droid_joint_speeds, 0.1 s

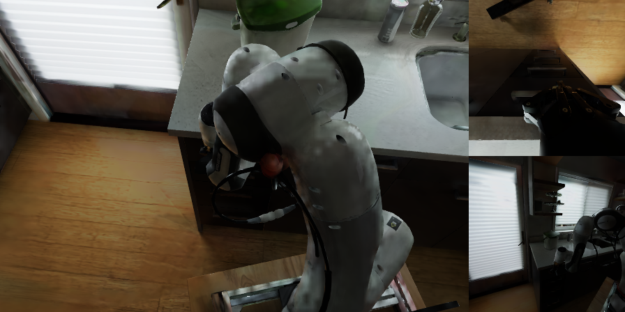R joints 34 26 -17 -140 -27 178 63, 493 156 -89, 25 -7 -97, 29 96 0, 0. Camera -125 238 881, 54 -11 -84, -19 -98 1

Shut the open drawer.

[-0.03, 0.00, 0.01, 0.01, -0.09, 0.00, 0.07, 1.00]
